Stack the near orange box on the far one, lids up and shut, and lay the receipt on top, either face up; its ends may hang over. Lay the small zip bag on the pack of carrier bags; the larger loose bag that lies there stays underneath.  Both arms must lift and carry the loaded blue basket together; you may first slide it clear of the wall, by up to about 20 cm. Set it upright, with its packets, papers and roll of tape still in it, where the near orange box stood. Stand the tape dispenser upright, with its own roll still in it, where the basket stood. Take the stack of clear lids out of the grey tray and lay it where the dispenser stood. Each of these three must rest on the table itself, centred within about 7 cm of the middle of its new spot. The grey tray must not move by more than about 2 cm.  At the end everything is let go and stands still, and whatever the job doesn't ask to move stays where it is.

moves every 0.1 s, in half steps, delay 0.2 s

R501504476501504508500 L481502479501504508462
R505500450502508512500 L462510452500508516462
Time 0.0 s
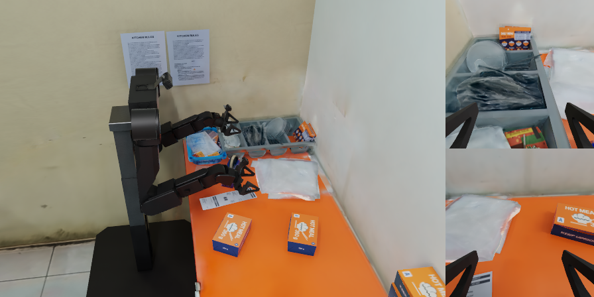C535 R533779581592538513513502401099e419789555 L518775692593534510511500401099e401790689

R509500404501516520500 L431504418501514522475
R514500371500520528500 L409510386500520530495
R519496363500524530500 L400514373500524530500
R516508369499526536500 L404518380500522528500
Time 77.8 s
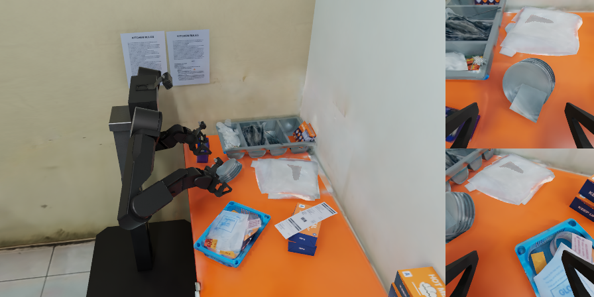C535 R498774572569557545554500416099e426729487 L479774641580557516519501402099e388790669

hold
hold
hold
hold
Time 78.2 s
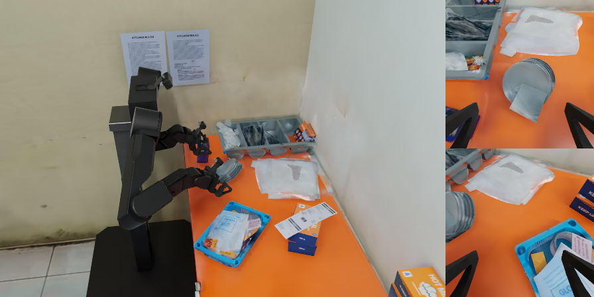C535 R498774572569557545554500416099e426729487 L479774641580557516519500402099e388790669

done
